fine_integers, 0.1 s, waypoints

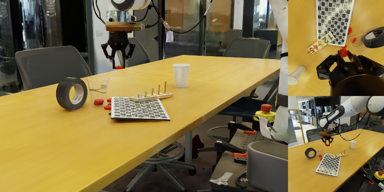R 668 -34 152, 1 0 -100, 78 62 1, 37. Camera -34 1153 349, 43 -87 -23, -90 -44 -2
66795,-3369,15188,13597,28197,26,3655

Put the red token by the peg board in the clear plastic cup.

69989,1195,14677,13421,28397,-194,0
